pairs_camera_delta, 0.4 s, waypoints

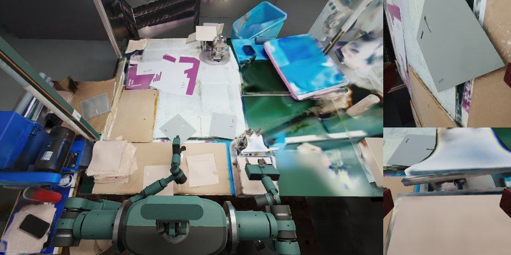R 364 190 1019, -1 -42 91, 100 3 3, 86. L -93 105 1200, -1 -43 90, -1 90 43, 86. Camera 1186, 2 -46 -89

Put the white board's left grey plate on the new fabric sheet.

R: position x=+0 y=+0 z=+0 | L: position x=-7 y=+7 z=+25 rotation rx=+0.0 ry=-0.4 rz=+0.1 grip=-1
